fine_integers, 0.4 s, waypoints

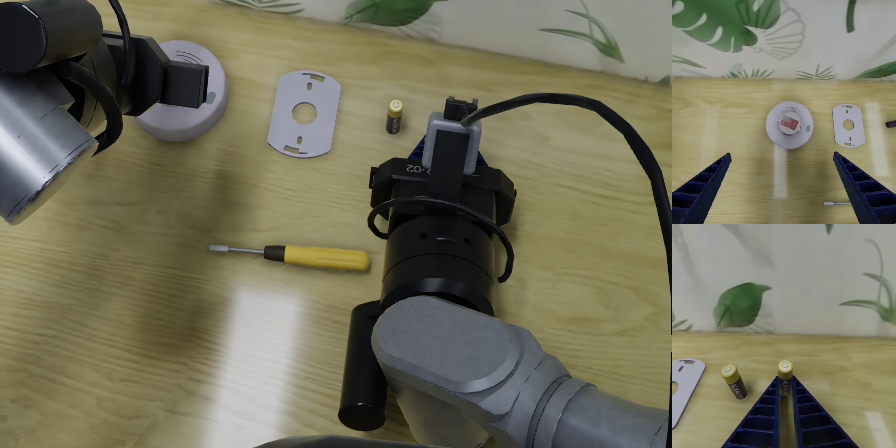R 531 -51 32, 93 0 -36, -1 -100 0, 13. L 499 223 163, 59 -3 -80, -5 -100 0, 103. Camera 123 10 885, 33 4 -94, 11 -99 0
53125,-5073,3248,25861,-104,17812,1343,49922,22267,16293,29710,-795,9780,10285

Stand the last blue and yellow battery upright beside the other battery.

53003,-5064,3155,25859,-89,17800,3588,49920,22288,16265,29711,-802,9770,10340
